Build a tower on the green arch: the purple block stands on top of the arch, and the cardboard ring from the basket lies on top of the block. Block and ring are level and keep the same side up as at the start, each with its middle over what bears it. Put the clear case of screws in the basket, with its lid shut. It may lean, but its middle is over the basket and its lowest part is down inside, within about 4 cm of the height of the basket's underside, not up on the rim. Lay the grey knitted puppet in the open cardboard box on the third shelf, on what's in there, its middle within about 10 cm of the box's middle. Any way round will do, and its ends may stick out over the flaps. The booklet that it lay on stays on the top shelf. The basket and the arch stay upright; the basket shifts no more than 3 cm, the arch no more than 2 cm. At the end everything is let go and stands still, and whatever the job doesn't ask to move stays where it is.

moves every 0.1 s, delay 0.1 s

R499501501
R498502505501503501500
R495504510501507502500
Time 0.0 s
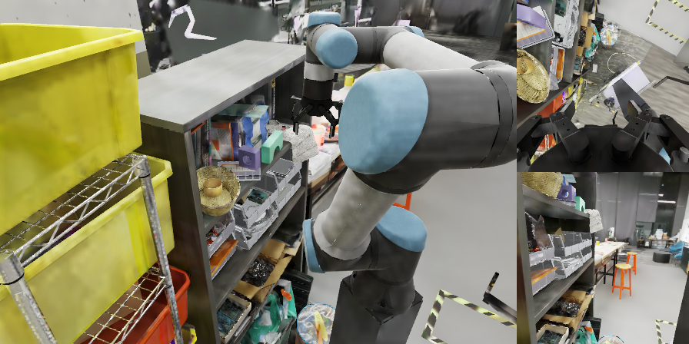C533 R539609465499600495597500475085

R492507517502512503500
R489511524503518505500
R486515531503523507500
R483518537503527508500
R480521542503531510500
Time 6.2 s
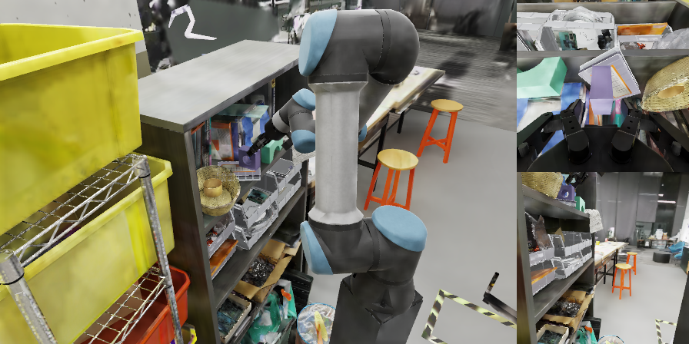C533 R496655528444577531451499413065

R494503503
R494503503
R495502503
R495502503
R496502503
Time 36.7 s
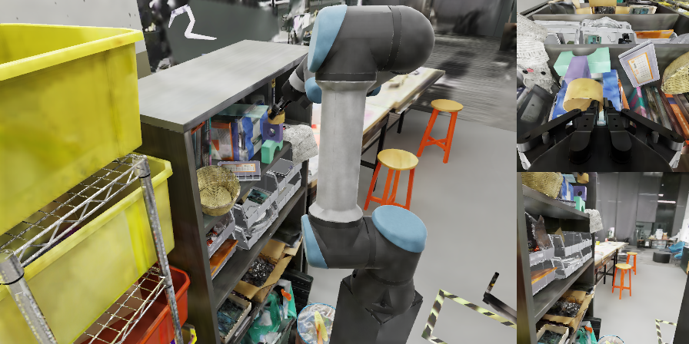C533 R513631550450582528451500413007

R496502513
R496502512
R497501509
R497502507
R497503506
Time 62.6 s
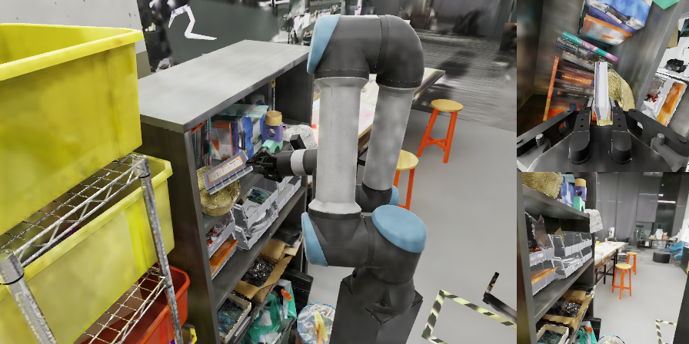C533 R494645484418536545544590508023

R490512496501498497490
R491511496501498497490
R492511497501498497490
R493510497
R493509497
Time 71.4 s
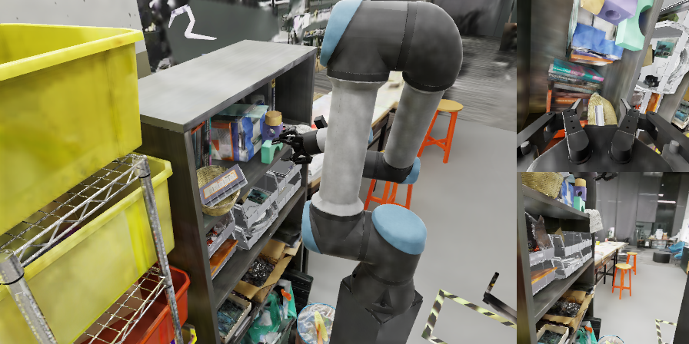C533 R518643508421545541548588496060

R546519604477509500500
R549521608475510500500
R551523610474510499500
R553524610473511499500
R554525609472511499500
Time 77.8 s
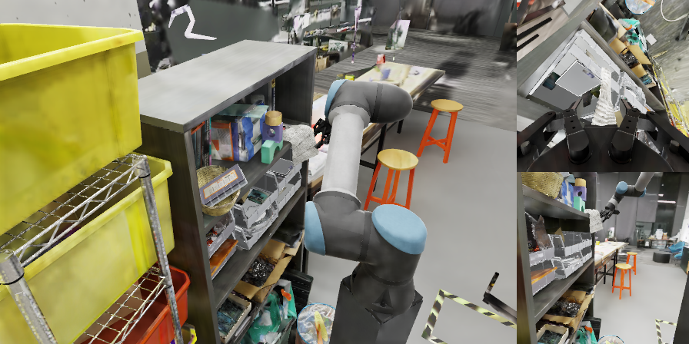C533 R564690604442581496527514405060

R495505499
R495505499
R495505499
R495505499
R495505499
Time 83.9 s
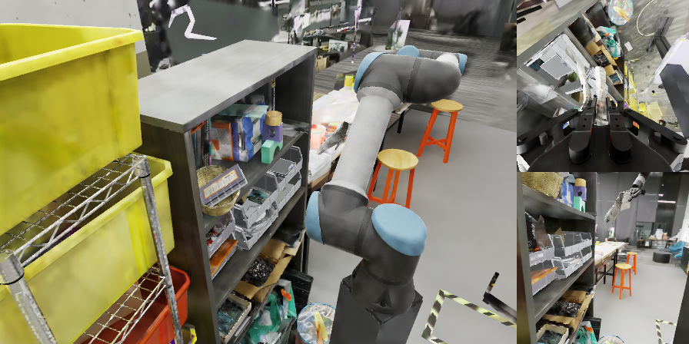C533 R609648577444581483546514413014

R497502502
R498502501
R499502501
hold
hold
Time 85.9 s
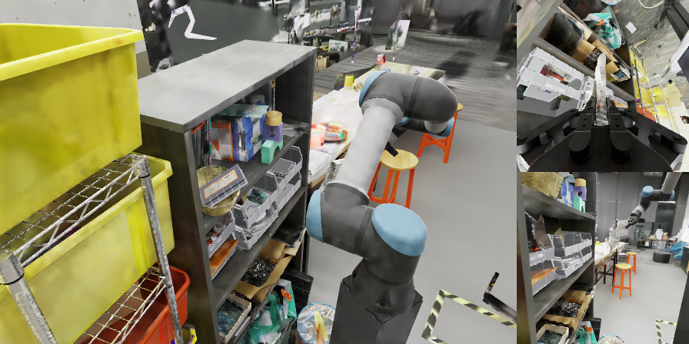C533 R604702569430570484526504404013

R474595452489513508490
R460615432486516510490
R468586445489513508490
R454600426486516510490
R464574442490512507490
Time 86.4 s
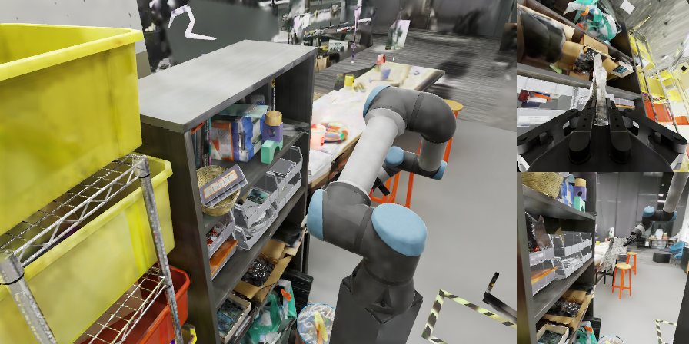C533 R595734553422561486512493401013

R451582425487514509490
R442580415486516510490
R452563430488513508490
R449557427488513509490
R453545434489512508490
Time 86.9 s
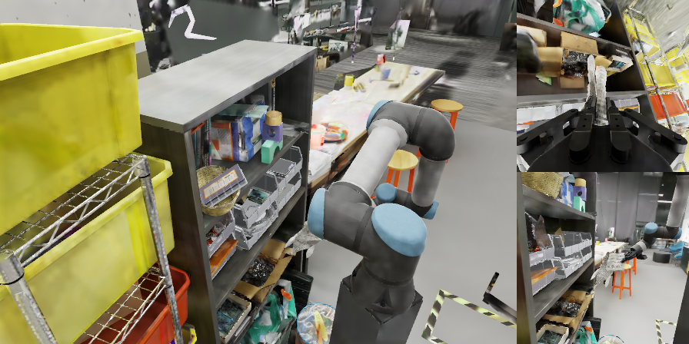C533 R580758531415552491499481402013

R460534445491509506490
R472523461494507504490
R483513476496504503490
R491507487498502501490
R496503493
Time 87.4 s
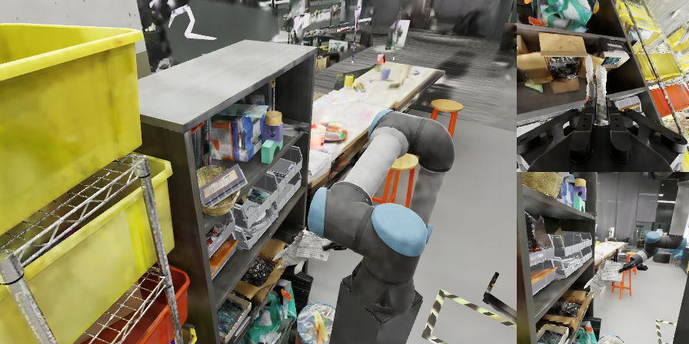C533 R570768517412547494492473404013

R498501496
R500500498
R500500498
hold
hold
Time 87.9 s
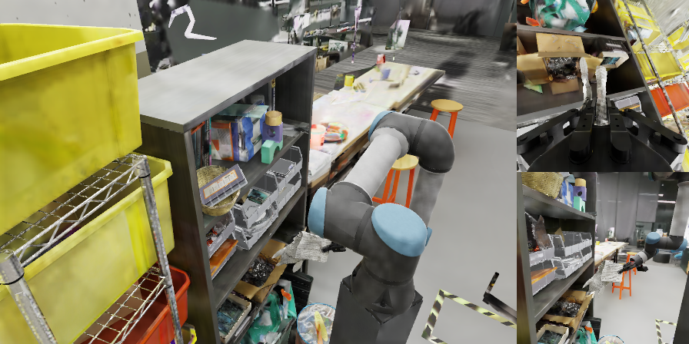C533 R569769515412546494492472404013

hold
hold
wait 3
R496503503
R491506506
R487509508
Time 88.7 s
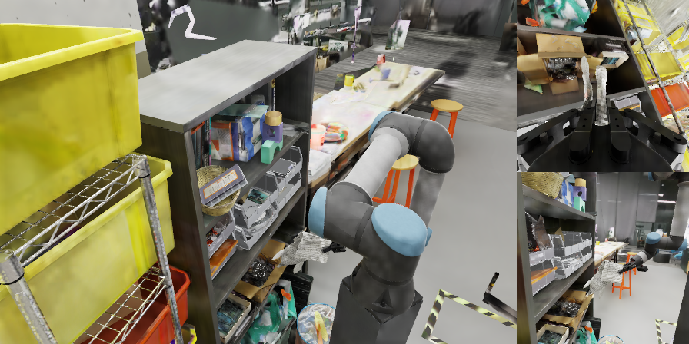C533 R569769515412547494492472404013

R483511509
R483511508
R482512509
R482512509
R481513509
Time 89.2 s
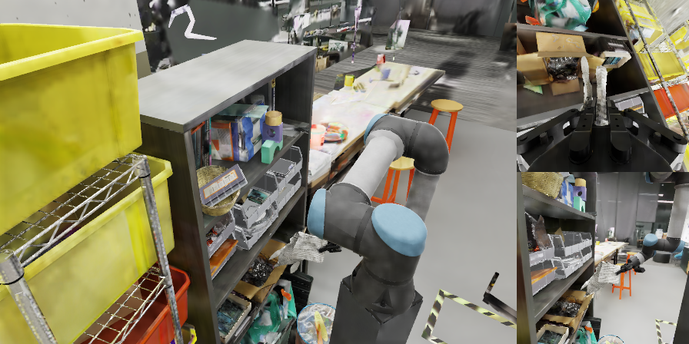C533 R565772518412547494491472404013

R480514509
R482512508
R481513508
R481513509
R480513509
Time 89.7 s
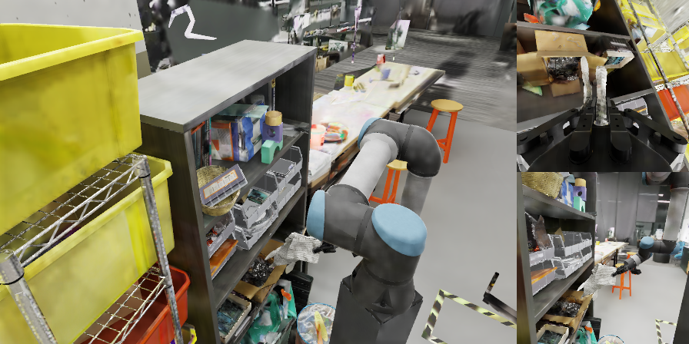C533 R560775520412547494491472404013

R479514509
R481512508
R482513508
R482514508499500501490
R482515508
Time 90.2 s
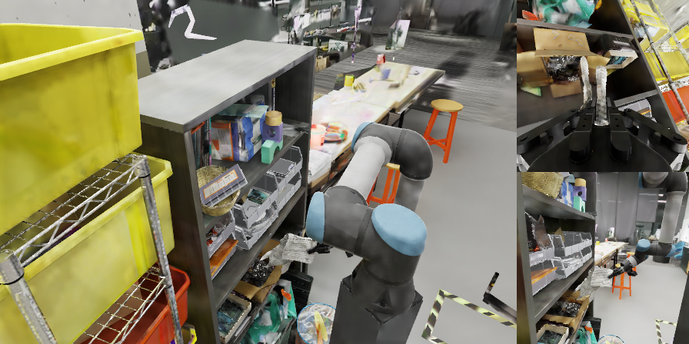C533 R555779523412547494491472404013

R481516508
R483514507
R484516506498501500490
R485517505
R485519505497501500490
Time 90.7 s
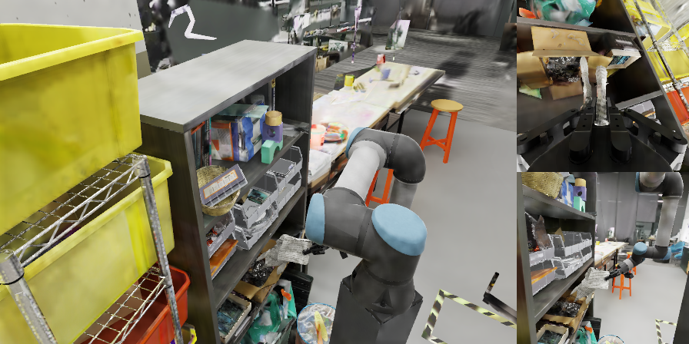C533 R551783525411546494491471405013

R485521505496501500490
R487519504496501500490
R487520504496501500490
R488520503496501500490
R487521503496501500490
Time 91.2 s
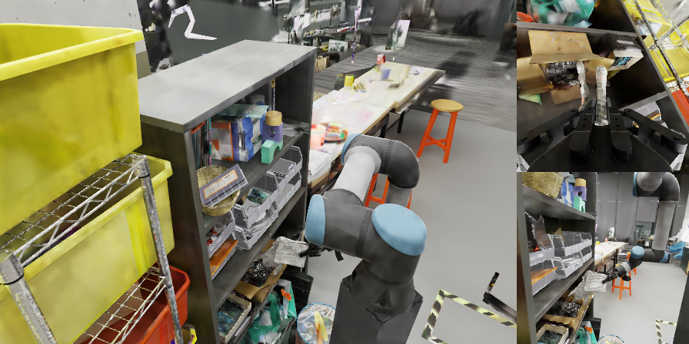C533 R547789527411546493490467406013

R487522503496501500490
R488520503496501500490
R488520502494501500490
R488520501492502500490
R487521500489503500490
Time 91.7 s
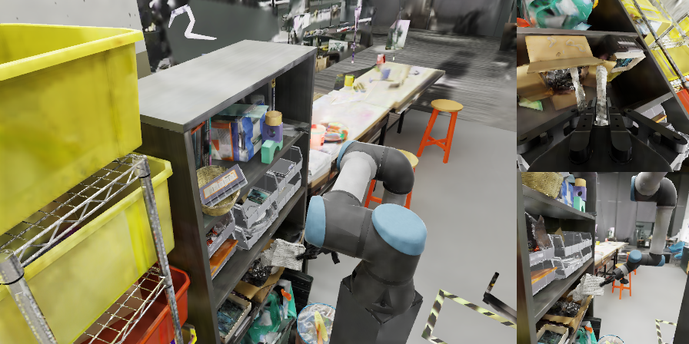C533 R544795528412546493488463408013

R487522500488503500490
R489518500490503500490
R489518499488503500490
R489518498487504500490
R488520497484505500490
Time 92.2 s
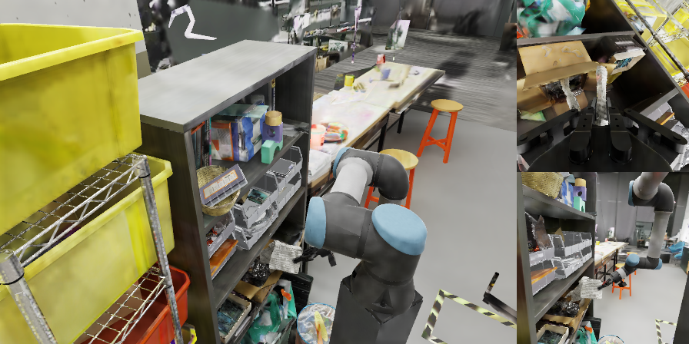C533 R541801528411545490485453413013

R489518497486504500490
R488518497485504499490
R486518498485504499490
R485519498484505499490
R485518498485505499490
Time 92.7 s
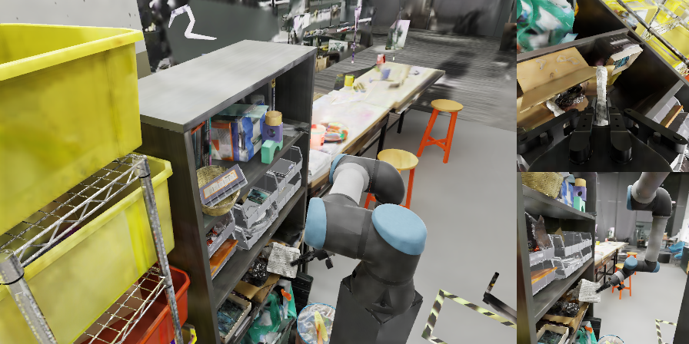C533 R539806528411544488481441422013

R482515500488505499490
R480513502490504498490
R478511504492504498490
R477510505493504497490
R479508505495503498490
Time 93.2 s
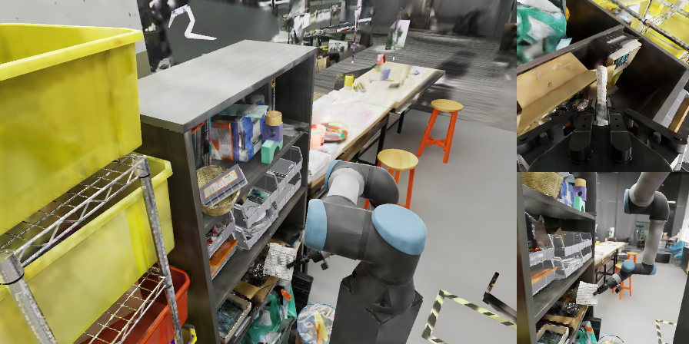C533 R534810528411545487476432431013

R478507506496503498490
R477507506496503498490
R476507506496503497490
R475507506496504497490
R478507505496503497490
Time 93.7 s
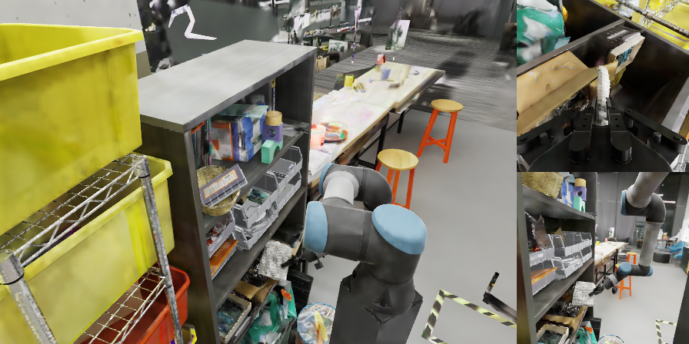C533 R528812530412546488472429435013

R478507506496504497490
R477507506496504497490
R476508506496505497490
R476508506496505497490
R478508505496504497490
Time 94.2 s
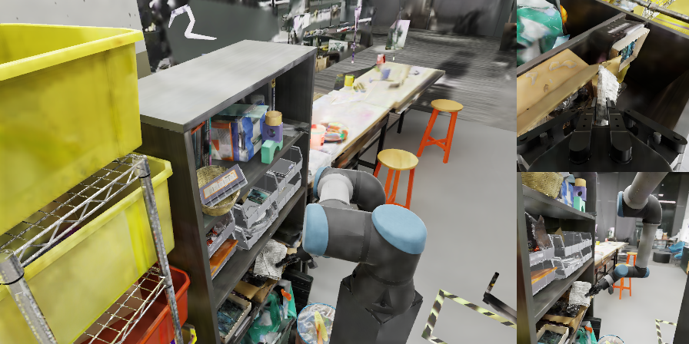C533 R522814533413549490466428440013

R477508504496504497490
R477509504496505497490
R475509504495505497490
R475510504495506497490
R478508503496505498490
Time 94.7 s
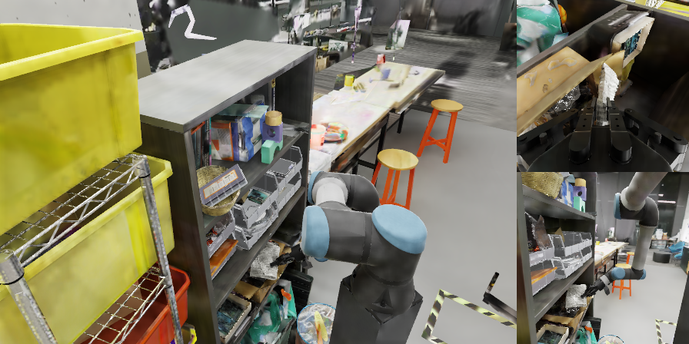C533 R516816535415552492461427445014

R478508503496505498490
R478508504496504498490
R477509504495505498490
R478508504495504498490
R477509504495504499490
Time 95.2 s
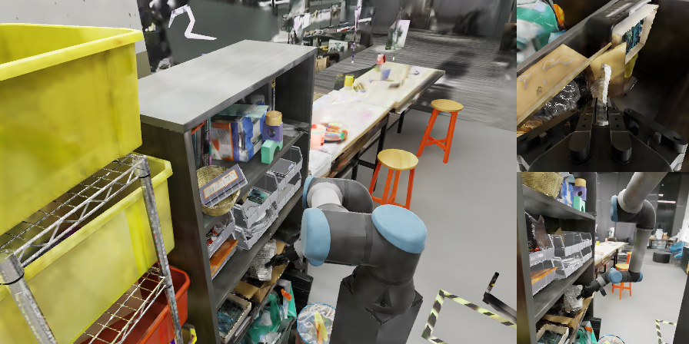C533 R510819536416554495456425450014

R477509505495504499490
R476509505495505499490
R480508504496504499490
R480507503496504500490
R480507503496504500490
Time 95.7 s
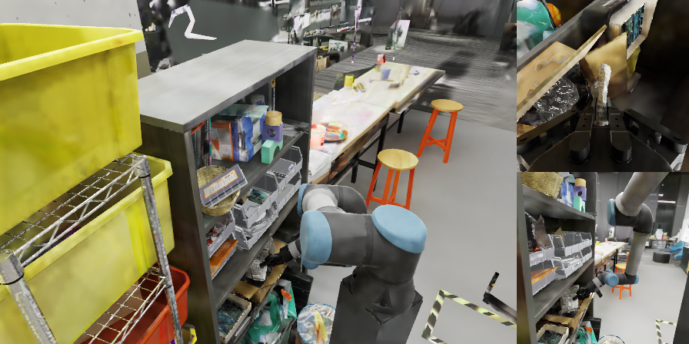C533 R504821538416555496452424457013

R480507503496504500490
R480507503496504500490
R481507503496503499490
R482507503496503499490
R484506502497503499490
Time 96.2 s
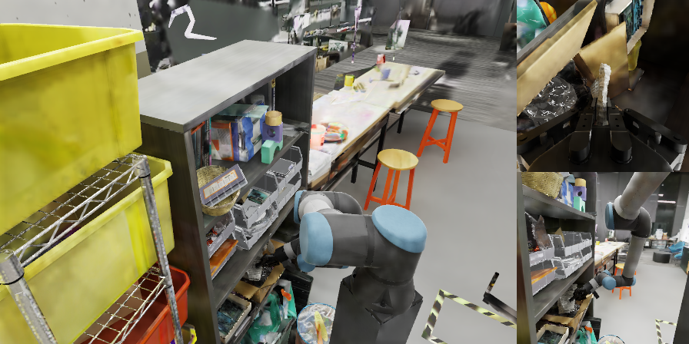C533 R499823540416555497450422462013

R485506502497503500490
R486506501497502500490
R487505501497502500490
R489504501
R490504500
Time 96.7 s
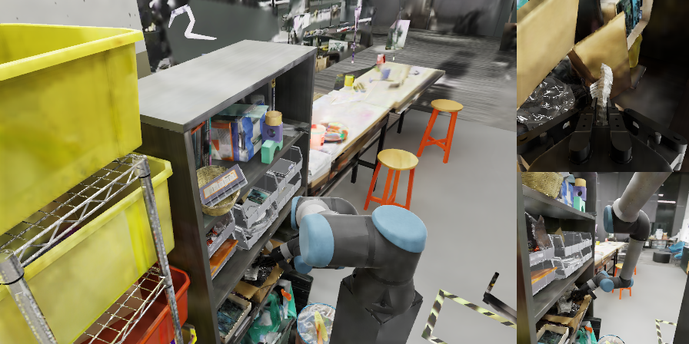C533 R495825541417555498449421466013

R490504500498501500490
R491504499
R491503499498501500490
R492503499
R492503499
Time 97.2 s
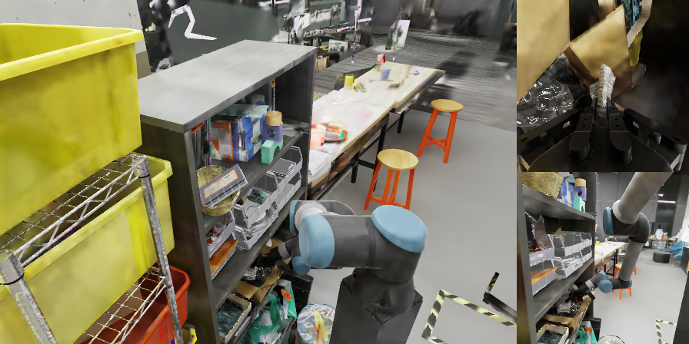C533 R493825542417555498448421468013

R493503499499501500490
R493503499
R493503499
R493502499499501500490
R494502499
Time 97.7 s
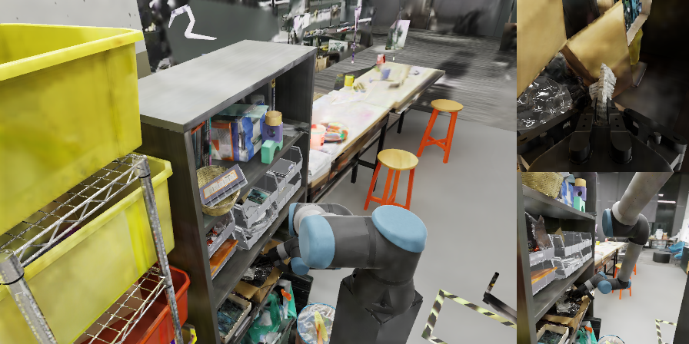C533 R492826542417555499448420470013

R494502499
R494502499499501500490
R494502499
R494502499
R494502499499501500490
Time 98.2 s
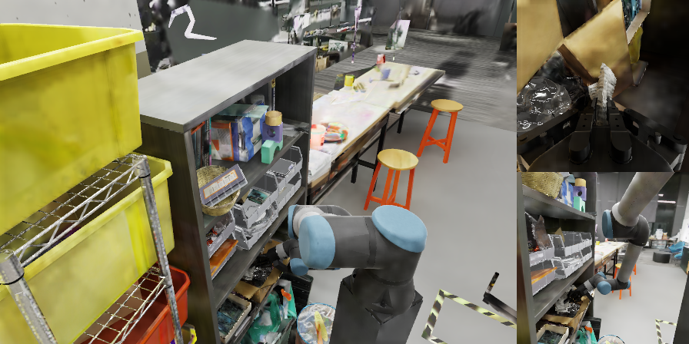C533 R491826542417555499447420471013

R494502499
R495502498
R496502498
R497501498
R497501498
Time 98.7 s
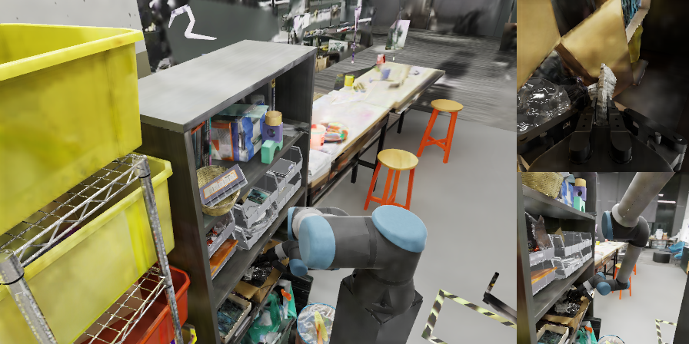C533 R490827542417555500447420472013

R498501498
R498501498
R498501498
hold
hold
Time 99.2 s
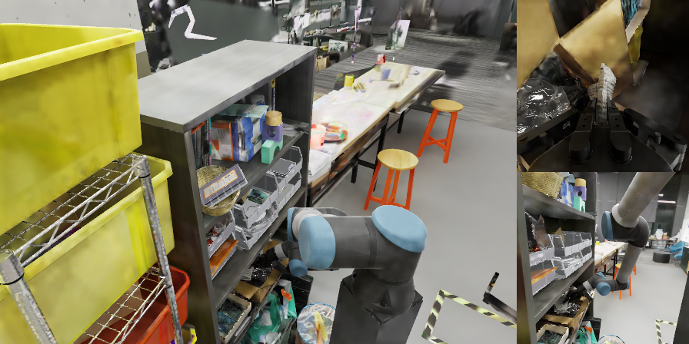C533 R489827542417555499447420472013

hold
hold
hold
hold
R501500501500500500527
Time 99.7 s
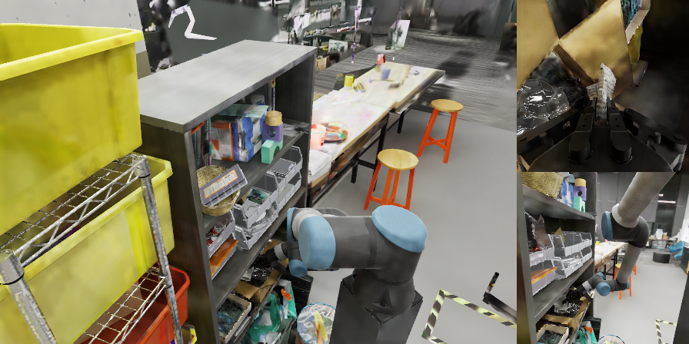C533 R489827542417555499447420472013

R501500501500500500527
R501500501500500500527
R501500500500500500527
R501500500500500500518
hold
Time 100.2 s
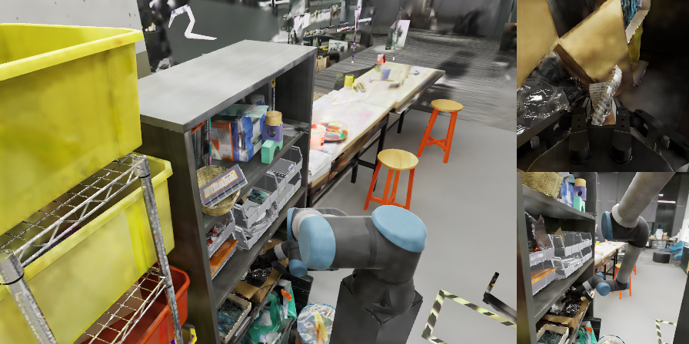C533 R489827542417555499447420472038

hold
hold
hold
hold
hold
